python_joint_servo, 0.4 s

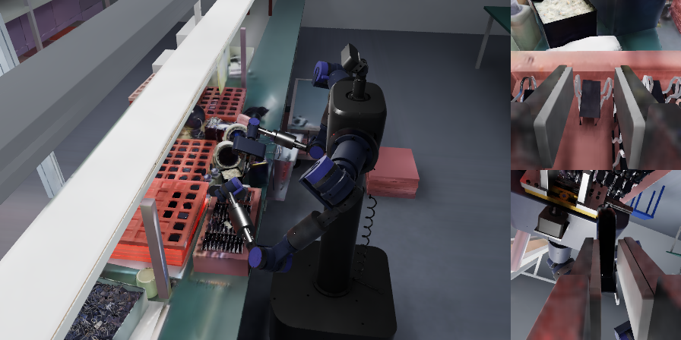R joints 105 -91 -63 -89 71 105 78, 393 -132 114, 0 96 -27, -94 -10 -34, 10. L joints 52 84 -41 -78 -66 47 40, 440 -93 26, -1 -86 -52, -100 1 1, 23. Camera 108 1551 1277, 12 -82 -56, -99 -14 0
right.servo_j([1.832, -1.595, -1.100, -1.557, 1.238, 1.824, 1.369])
right.gripper.move(0.010)
left.servo_j([0.913, 1.460, -0.707, -1.360, -1.159, 0.821, 0.691])
left.gripper.move(0.023)

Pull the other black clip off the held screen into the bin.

right.servo_j([1.839, -1.638, -1.049, -1.561, 1.197, 1.859, 1.708])
right.gripper.move(0.000)
left.servo_j([0.913, 1.369, -0.792, -1.644, -1.074, 1.001, 0.486])
left.gripper.move(0.032)
